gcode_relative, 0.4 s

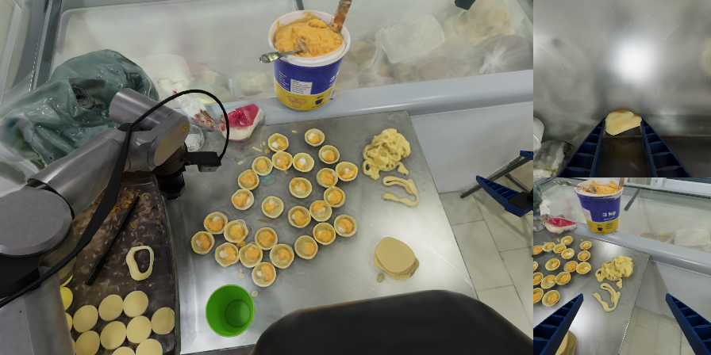R 337 -425 236, 75 27 -60, 35 -94 1, 101. L 477 215 14, -2 11 -99, -98 -19 0, 41. Camera 143 28 755, 41 -6 -91, -14 -99 0

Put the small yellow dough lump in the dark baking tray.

T2 G91 G1 X0.3 Y0.5 Z32.0 A0.3 B0.1 C-0.3 S37.9
